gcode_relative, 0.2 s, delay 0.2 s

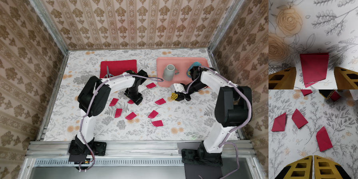R 300 -157 88, -19 68 -71, 96 27 -1, 0. L 308 80 15, -2 2 -100, -62 -79 0, 53. Camera -93 20 851, 49 6 -87, 8 -100 -2

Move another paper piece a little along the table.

T2 G91 G1 X-0.5 Y0.3 Z-0.1 A0.0 B0.0 C0.0 S53.7
